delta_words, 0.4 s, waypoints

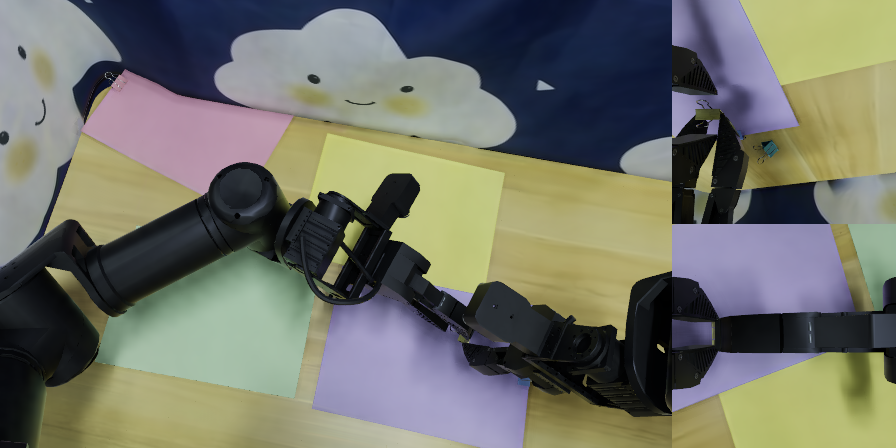R 195 731 57, -25 96 14, 50 1 87, 23. L 162 719 78, 67 65 -37, 56 -76 -33, 38. Camera 793, 0 96 29, 100 0 0

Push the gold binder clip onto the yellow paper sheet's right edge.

R tipaway 0 close 4 L right 4 down 5 near 5 tipnear 1 close 13
